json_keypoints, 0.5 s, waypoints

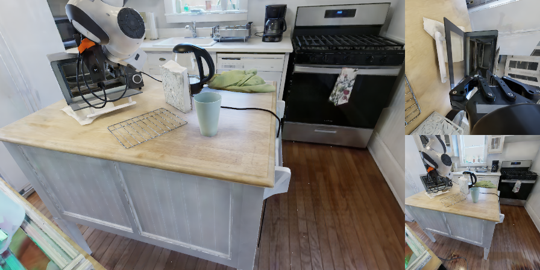R 518 177 197, 30 85 -44, 14 41 90, 22. Camera 25 -564 383, 70 47 -53, 53 -85 -5
{"arm": {"points": [482.9, 74.8, 248.9, 515.6, 168.2, 177.8, 521.4, 185.5, 215.6]}}

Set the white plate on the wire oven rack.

{"arm": {"points": [513.0, 194.8, 297.2, 548.2, 286.7, 225.5, 554.9, 303.9, 263.0]}}
